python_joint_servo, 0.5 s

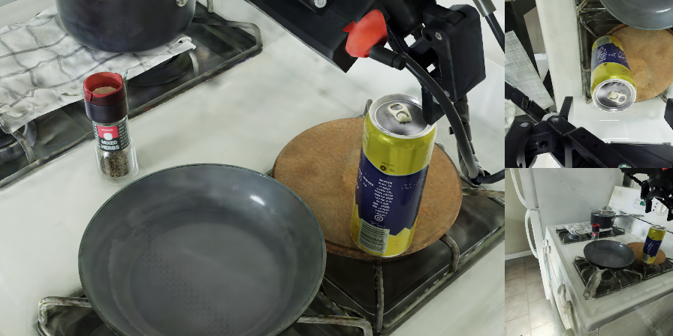R joints -9 10 -6 -95 1 121 -1, 662 -174 237, 25 -7 -97, 26 97 0, 88. Camera 234 -371 597, 57 43 -69, 60 -80 0
arm.servo_j([-0.155, 0.175, -0.112, -1.655, 0.015, 2.103, -0.011])
arm.gripper.move(0.088)

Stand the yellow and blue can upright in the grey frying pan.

arm.servo_j([-0.157, 0.260, -0.106, -1.668, 0.024, 2.198, -0.015])
